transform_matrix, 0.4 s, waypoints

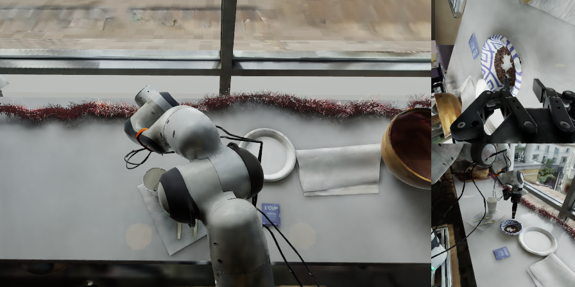R 522 89 50, -47 -64 -61, 35 50 -80, 44. Camera 82 81 1039, 46 -1 -89, -2 -100 0
matrix: -0.814 0.347 -0.467 0.522 0.581 0.497 -0.644 0.089 0.009 -0.795 -0.606 0.050; gripper: 0.044

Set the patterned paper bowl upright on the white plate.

matrix: -0.818 0.356 -0.452 0.511 0.575 0.504 -0.644 0.074 -0.002 -0.787 -0.617 0.035
